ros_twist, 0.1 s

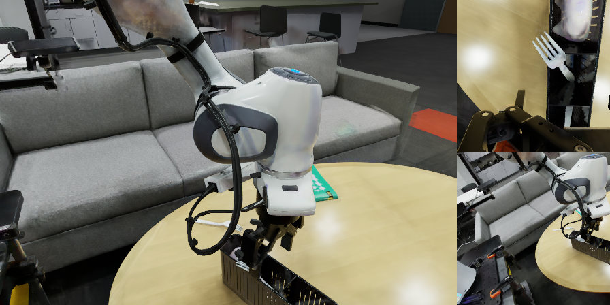R 627 -95 157, -4 -1 -100, 94 34 -4, 89. Camera 391 -423 601, 37 80 -48, 91 -42 0

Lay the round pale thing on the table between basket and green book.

twist: {linear: {x: 0.002, y: 0.002, z: -0.034}, angular: {x: 0.00, y: 0.00, z: 0.00}}
gripper: {position: 0.089}
